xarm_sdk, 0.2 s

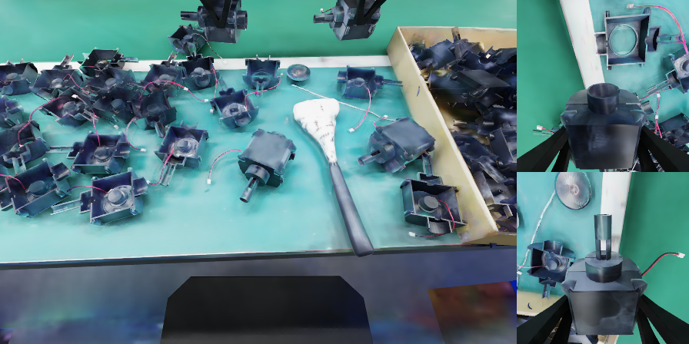R 680 -152 109, 0 0 -100, 99 14 0, 59. L 665 85 111, -1 1 -100, -99 14 1, 59. Base. Camera 219 27 316, 51 -1 -86, 0 -100 0
right.set_servo_cartesian([680.1, -151.8, 109.2, 179.9, -0.2, 97.8])
right.set_gripper_position(501)
left.set_servo_cartesian([664.7, 85.2, 111.1, 179.6, 0.3, -98.0])
left.set_gripper_position(500)
base.move(0.0, 0.0, 0.0)

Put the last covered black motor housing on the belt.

right.set_servo_cartesian([680.1, -151.8, 109.3, 179.7, -0.3, 97.8])
right.set_gripper_position(153)
left.set_servo_cartesian([664.5, 85.1, 111.2, 179.6, 0.3, -98.0])
left.set_gripper_position(152)
base.move(8.5, -4.7, 0.0)
